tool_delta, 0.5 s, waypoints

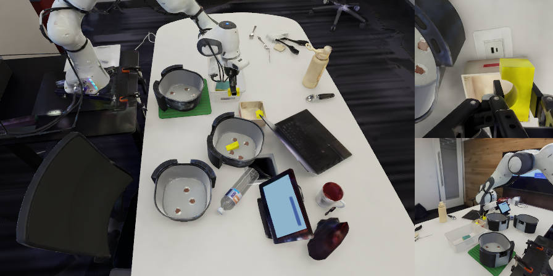R 131 933 901, 15 98 -12, 7 11 99, 30. Camera 1120, 0 83 55, 100 0 0

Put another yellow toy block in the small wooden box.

R426467526503495488470
